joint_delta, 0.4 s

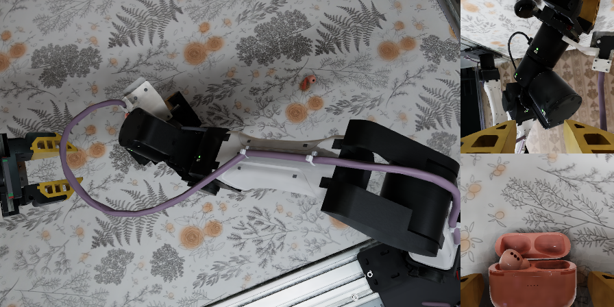R joints 47 121 72 0 20 21, 379 44 21, 66 24 -72, 35 -94 1, 76. L joints -4 102 82 -79 62 -73, 298 150 197, -9 -88 -46, 98 -16 11, 34. Camera 133 -6 762, 18 -8 -98, -36 -93 1

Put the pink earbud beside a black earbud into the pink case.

R522372467372604617501 L500500500500500500501
